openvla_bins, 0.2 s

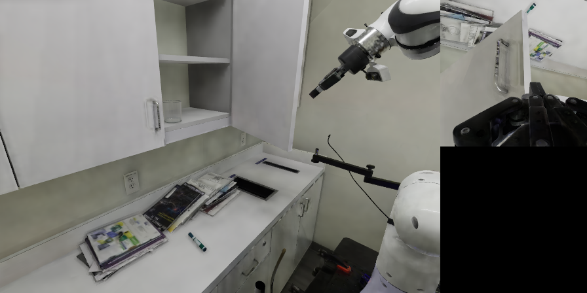R 309 -174 719, -64 62 46, -34 31 -89, 0. Camera 760, 0 -94 -33

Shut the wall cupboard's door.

114 119 152 129 119 129 1
